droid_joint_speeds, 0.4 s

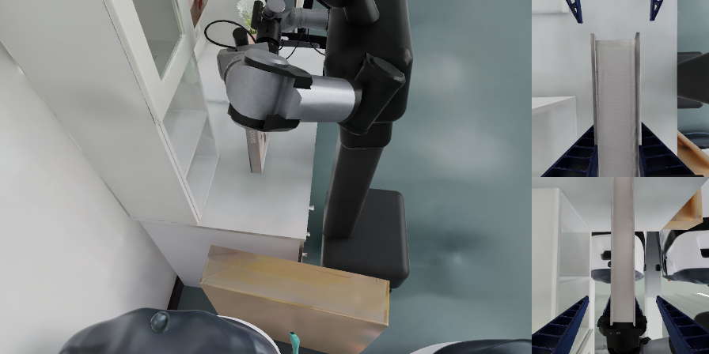R joints -12 -45 1 -109 -112 79 19, 290 -95 249, 0 91 -42, -100 0 0, 87. L joints 57 153 74 -125 114 44 106, 290 36 260, 0 -38 -93, -100 0 -1, 37. Camera 105 837 1069, 12 -56 -82, -99 -15 -4

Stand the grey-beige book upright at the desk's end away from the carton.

[-0.05, 0.16, 0.23, -0.07, 0.24, -0.18, 0.07, 0.17, 0.00, 0.00, 0.00, 0.00, 0.00, 0.00, 0.00, 1.00]
